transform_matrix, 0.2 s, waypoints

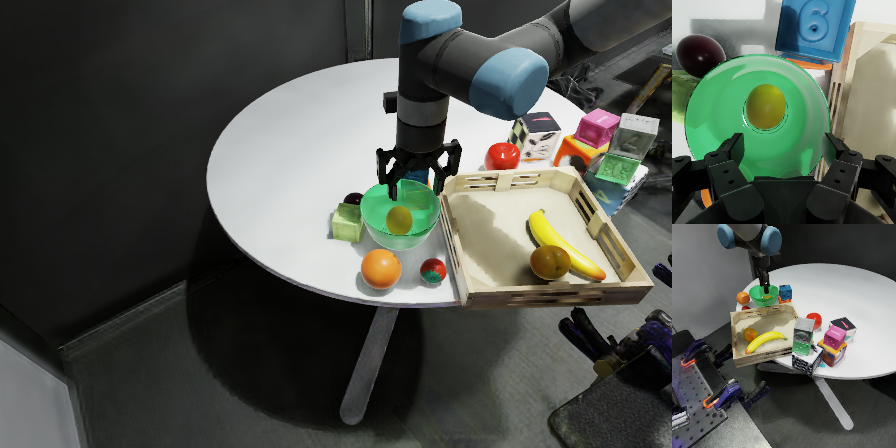R 573 224 117, 0 0 -100, -35 -94 0, 69. Camera 142 553 587, 65 -26 -71, -44 -89 -8
matrix: 0.935 -0.354 0.001 0.573 -0.354 -0.935 0.000 0.224 0.001 0.000 -1.000 0.117; gripper: 0.069

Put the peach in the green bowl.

matrix: 0.745 -0.667 0.000 0.488 -0.667 -0.745 0.000 0.157 0.000 0.000 -1.000 0.134; gripper: 0.081
